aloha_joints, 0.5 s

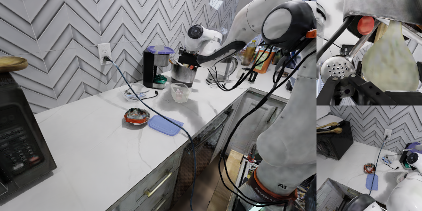R joints -41 13 6 -105 -72 155 92, 611 -470 225, 36 -74 -56, 92 39 8, 81. Camera 163 511 504, 47 -69 -55, -80 -60 7
[-0.712, 0.223, 0.096, -1.840, -1.255, 2.705, 1.606, 0.92]

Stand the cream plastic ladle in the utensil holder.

[-0.702, 0.259, 0.081, -1.830, -1.323, 2.731, 1.687, 0.46]
